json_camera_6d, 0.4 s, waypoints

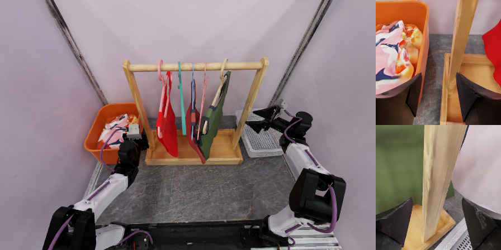R 318 -39 749, -78 -49 39, 62 -67 40, 76. L -253 62 797, -10 -66 74, 99 -7 8, 52. Camera 848, -2 -66 -75
{"right": {"position": [0.318, -0.039, 0.749], "rotation": [-0.063, -0.556, -0.829, 0.624, -0.670, 0.402], "gripper": 0.076}, "left": {"position": [-0.253, 0.062, 0.797], "rotation": [0.003, -0.747, -0.665, 0.995, -0.067, 0.079], "gripper": 0.052}}

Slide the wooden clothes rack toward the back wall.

{"right": {"position": [0.339, 0.020, 0.749], "rotation": [-0.021, -0.662, -0.749, 0.748, -0.508, 0.427], "gripper": 0.078}, "left": {"position": [-0.237, 0.086, 0.763], "rotation": [-0.016, -0.716, -0.697, 0.999, -0.041, 0.019], "gripper": 0.052}}
